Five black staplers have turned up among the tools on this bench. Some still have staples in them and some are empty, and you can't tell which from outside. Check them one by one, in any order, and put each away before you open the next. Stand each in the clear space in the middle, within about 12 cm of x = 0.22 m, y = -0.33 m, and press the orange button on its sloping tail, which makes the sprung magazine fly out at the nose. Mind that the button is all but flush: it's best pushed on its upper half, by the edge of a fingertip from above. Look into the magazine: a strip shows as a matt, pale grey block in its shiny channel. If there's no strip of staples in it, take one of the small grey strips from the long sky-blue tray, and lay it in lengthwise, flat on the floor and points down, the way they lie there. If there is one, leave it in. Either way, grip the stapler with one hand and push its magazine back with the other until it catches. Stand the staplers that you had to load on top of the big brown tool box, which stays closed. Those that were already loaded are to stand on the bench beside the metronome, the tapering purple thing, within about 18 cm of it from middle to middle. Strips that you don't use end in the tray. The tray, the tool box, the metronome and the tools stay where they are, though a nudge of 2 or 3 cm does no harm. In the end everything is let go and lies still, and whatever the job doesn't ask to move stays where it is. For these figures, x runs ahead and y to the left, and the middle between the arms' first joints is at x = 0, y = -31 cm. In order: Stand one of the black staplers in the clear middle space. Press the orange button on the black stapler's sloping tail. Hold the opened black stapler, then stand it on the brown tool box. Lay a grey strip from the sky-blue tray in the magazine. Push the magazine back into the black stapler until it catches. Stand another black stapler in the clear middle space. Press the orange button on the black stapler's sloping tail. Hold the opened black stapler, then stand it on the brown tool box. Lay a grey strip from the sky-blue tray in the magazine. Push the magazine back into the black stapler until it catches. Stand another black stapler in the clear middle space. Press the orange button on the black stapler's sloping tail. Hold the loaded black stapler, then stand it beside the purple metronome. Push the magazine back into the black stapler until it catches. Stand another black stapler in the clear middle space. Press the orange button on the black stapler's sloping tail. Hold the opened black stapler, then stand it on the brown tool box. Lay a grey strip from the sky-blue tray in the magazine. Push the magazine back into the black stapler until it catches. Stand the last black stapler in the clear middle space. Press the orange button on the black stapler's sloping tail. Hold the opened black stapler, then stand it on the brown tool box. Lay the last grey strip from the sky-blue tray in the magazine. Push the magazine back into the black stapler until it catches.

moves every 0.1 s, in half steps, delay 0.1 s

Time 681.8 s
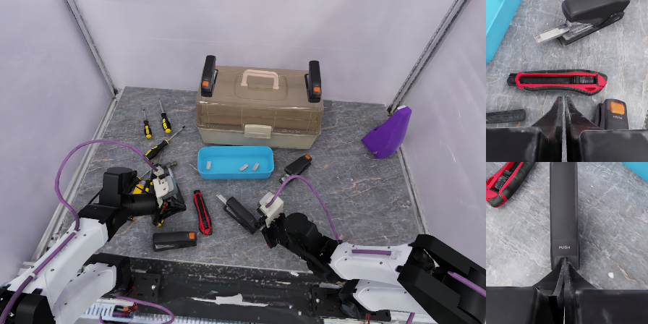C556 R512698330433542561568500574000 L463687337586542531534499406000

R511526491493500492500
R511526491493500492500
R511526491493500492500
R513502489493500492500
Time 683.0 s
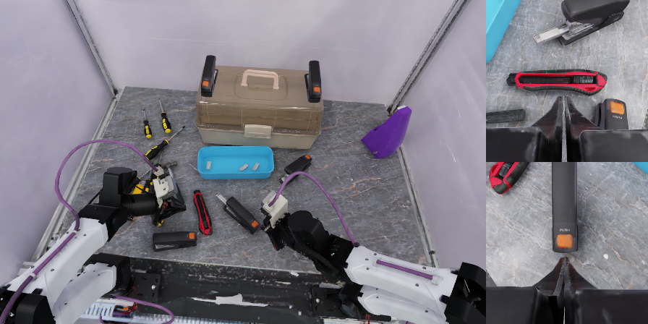C556 R516694326436550558567500574000 L463687337585542530534499406000

R483462513507500510500
R483462513509500509500
R485464513507500510500
R491478509505500508500
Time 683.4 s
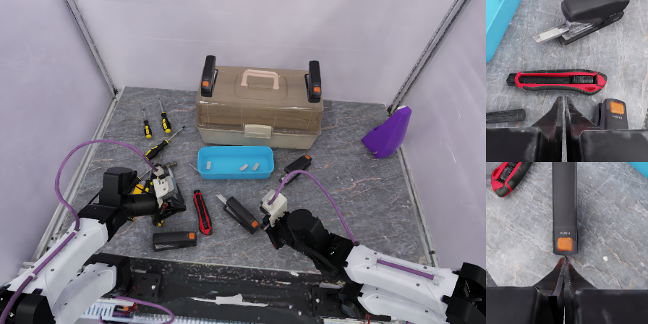C556 R515692326435548559567500574000 L463687337585542530534499406000

R496488504
R498492504
R498492502
R498494502
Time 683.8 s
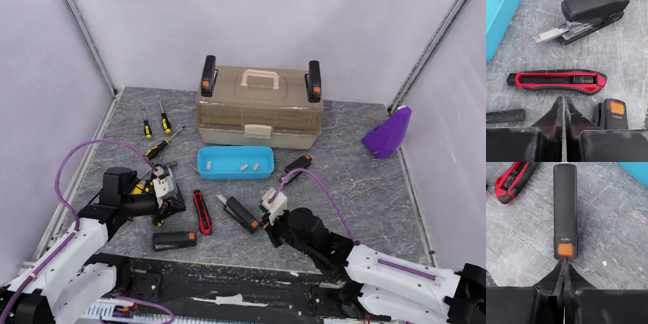C556 R514690327435547559567500574000 L463687337585542530534499406000

hold
hold
hold
R502504500
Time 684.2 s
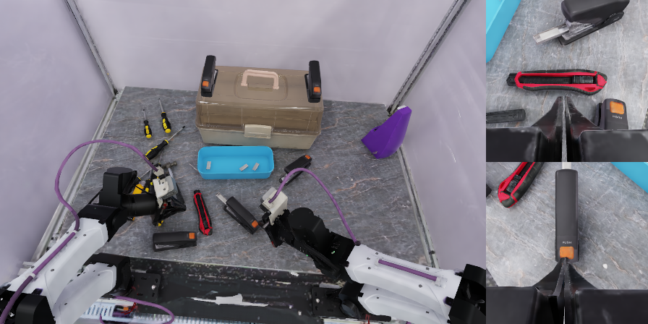C556 R514689327434545559567500574000 L463687337585542530534499406000

R502504500
R504504500
R504506500
R502506500
R502506498
R502504498
R502506498500500498540 L511506517488498505500
R502504498500500498540 L522512535477496512500
R492508507500500498540 L536514554467494516500
R485512515500500498510 L541514571463492519500
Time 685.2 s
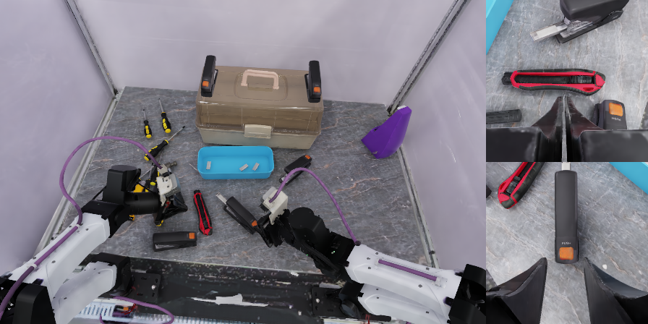C556 R514689327434545560567500574040 L465689338584547526534492406000

R476518524500500498506 L542508581463488519500
R468512530 L542504583465490518500
R459508541506502506500 L543508577461492517500
R451506549509502507500 L543516567455494517500
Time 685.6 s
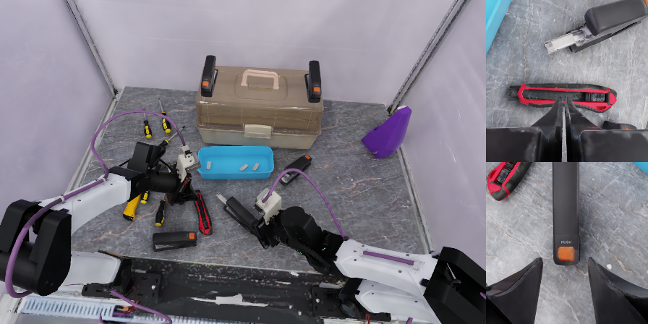C556 R512696329436550558567500574047 L472692350579560517538476411000

R453504547511500509500 L540524551457496517500
R459496541511500509500 L535526538463498515500
R466484534513500511500 L530526524469500512500
R470478528511500511500 L523520514474500508500
